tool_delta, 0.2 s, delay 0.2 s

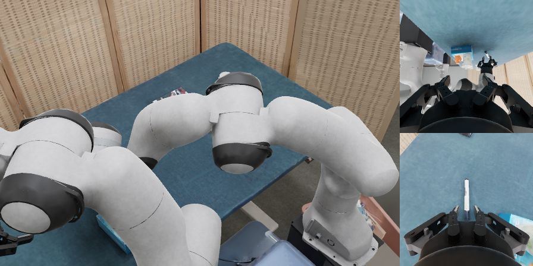R -298 1035 851, 19 90 39, 90 0 -43, 38. L -436 881 562, 75 42 51, -57 0 82, 85. Camera 1088, -1 71 70, 100 1 0

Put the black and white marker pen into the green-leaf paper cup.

R499500517500499500500
